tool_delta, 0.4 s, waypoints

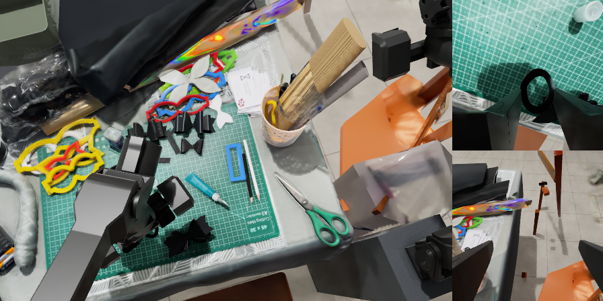R 273 502 362, -26 64 72, 94 -1 35, 86. L -144 715 87, -1 100 -2, 81 2 59, 28. Camera 778, 0 95 31, 100 0 0

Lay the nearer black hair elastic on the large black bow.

R500500500500500500500 L468526493501502573495
